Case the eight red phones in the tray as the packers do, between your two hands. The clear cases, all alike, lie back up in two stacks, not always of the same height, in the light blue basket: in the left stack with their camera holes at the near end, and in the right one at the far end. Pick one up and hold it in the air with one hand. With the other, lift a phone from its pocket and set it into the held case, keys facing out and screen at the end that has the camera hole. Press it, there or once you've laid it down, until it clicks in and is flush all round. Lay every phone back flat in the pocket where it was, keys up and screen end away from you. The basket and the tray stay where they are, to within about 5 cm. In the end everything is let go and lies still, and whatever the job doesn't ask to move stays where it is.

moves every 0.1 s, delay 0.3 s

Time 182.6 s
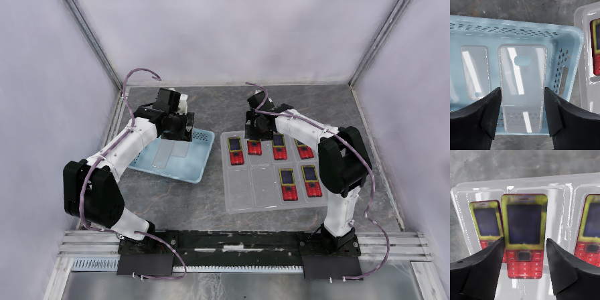C560 R524697381485587546599517499055 L457679370515585550598493483060

R487472504500504529490 L541481492498494469490
R487468503501503530490 L542484494499494468490
R487464503501502531490 L542488493498494468490
R488461502501501531490 L542488492498494468490
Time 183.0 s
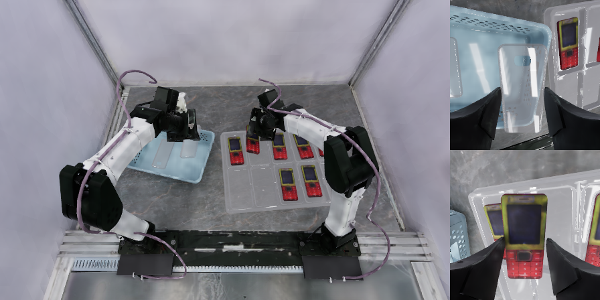C560 R524696382471585545593536491055 L465675367531583547595470491060

R489458502502500531490 L544486494499494467490
R490456500502499531490 L545483494501495467490
R492455497502498532490 L544480495501495467490
R494452494502497532490 L544478496502495467490
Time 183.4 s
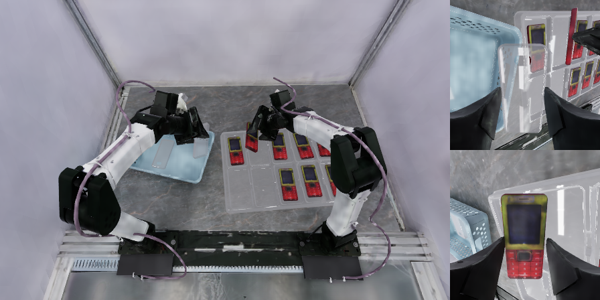C560 R524694383455577545581557484055 L475674366547574548584446500060

R496450492502496532490 L543477497502495466490
R499448489502494531490 L542476496502494466490
R500446487503492531490 L541475496502494466490
R504445479503489531490 L540473497503494466490
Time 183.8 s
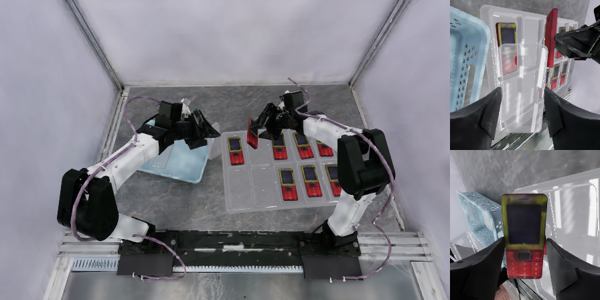C560 R525689384439565545564574479055 L486673365561561551567426508060

R507445472502487530490 L540472497503495466490
R507446466502486529490 L538474499503494466490
R505447464503485528490 L536478500502493467490
R499456470504486522490 L524483500502494476490
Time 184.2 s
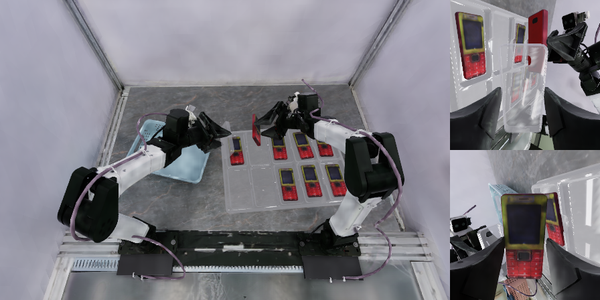C560 R528681382425549544543587478055 L497671364571543556543411513060

R494460471504487520490 L520481500502494477490
R492462473504487518490 L517478501503493478490
R492467475503489515490 L514483500503495482490
R489470479504490511490 L511490497502496485490
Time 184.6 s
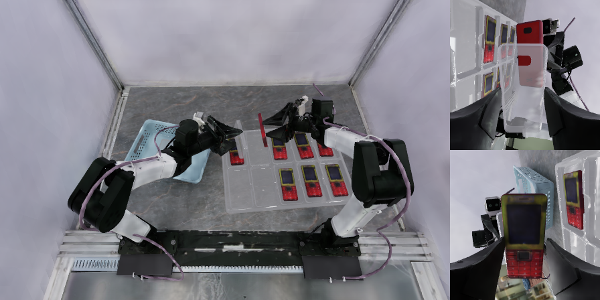C560 R532673376414532539525595479055 L507668364577526559520403517060

R487473482504492508490 L506491498502496488490
R485477482504493506490 L505492497502497489490
R484480482503493506490 L505494496502498491490
R486482483503494505490 L503496495501498492490
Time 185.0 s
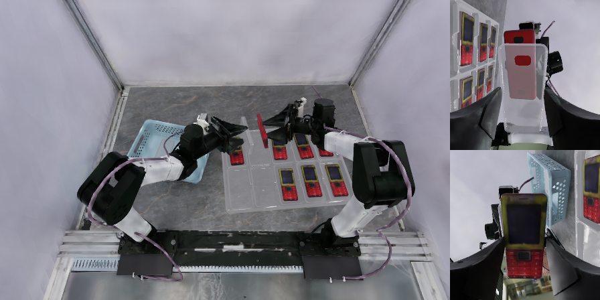C560 R530669372409522535515597480055 L512665365577514562504401517060

R487483486503494504490 L503497494501498493490
R487485487503495503490 L503498494501498493490
R486485488503495502490 L504499494501499493490
R489486489503496502490 L502500494501499495490
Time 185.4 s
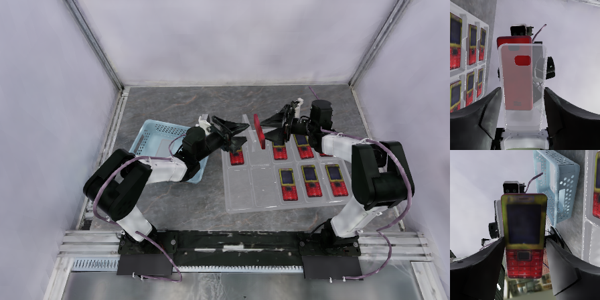C560 R527667370408519534512597480055 L514663366576508565496401516060

R493487491503497502490 L499500494501499496490
R496488492503498502490 L498499494501500497490
R497488492503498501490 L498500493
R497488492503497501490 L498501493
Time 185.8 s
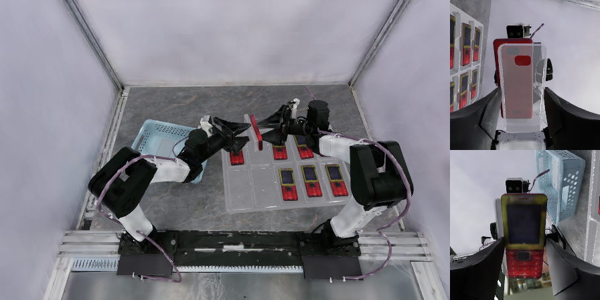C560 R524666369407518532512597481055 L516663366575505565492402516060

R497488492503497501490 L498502493
R497489493502497501490 L498502494
R497493494501497501490 L500499496
R498497495 L500498498
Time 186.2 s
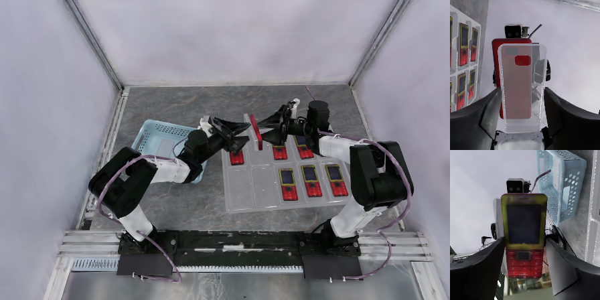C560 R524666369407517532511598481055 L516662365575503566490402516060

R499500497 L500498499
R500501498
hold
hold
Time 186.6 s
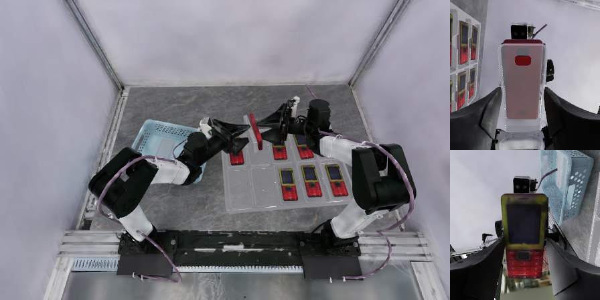C560 R523663368406515531511598484055 L515662364576502565489402515060

hold
hold
hold
hold
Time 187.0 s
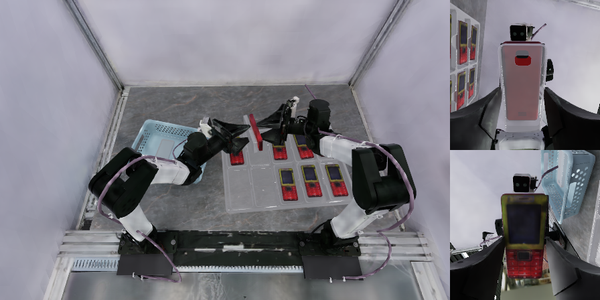C560 R523663367406515530511598484055 L515662364576502565489402515060

R498500500
R495499499501499500490
R493499498
R492499497
R490500498501497500490
R488500500501495501490
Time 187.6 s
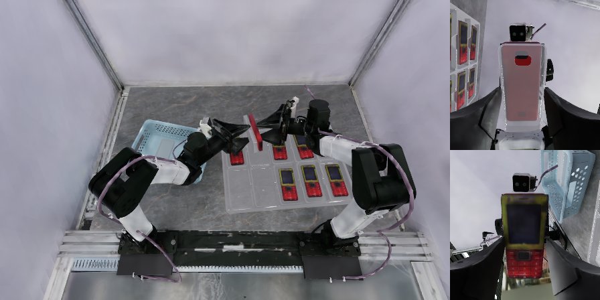C560 R523663367406515529511598484055 L515662364576502565489402515060

R485500501500493501490 L504500501
R481501500500491501490 L508499502
R479502499500490501490 L512498503
R478502495500490501490 L517498501
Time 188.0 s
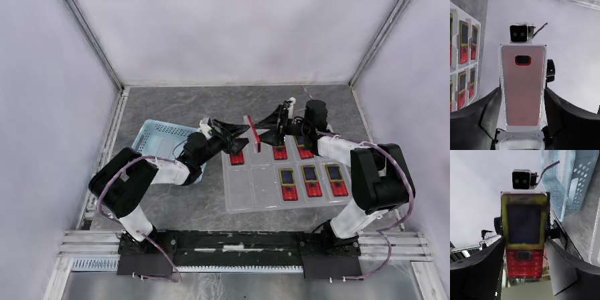C560 R521663366405515527511598484055 L515663364576502565490402515060

R479502493500491501490 L518497499
R480501491500492501490 L519497497501504500490
R481500489500493501490 L520495496501505500490
R484498490501494501490 L517495495502505500490
